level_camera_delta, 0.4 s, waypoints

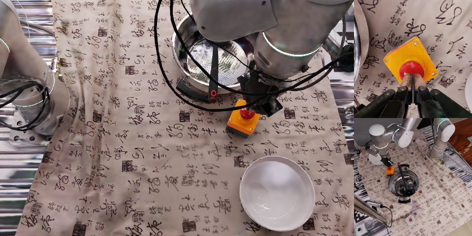R 190 714 306, 1 100 0, 54 -1 -84, 1. Camera 832, 0 93 36, 100 0 0

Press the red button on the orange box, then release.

R497515500500500501499
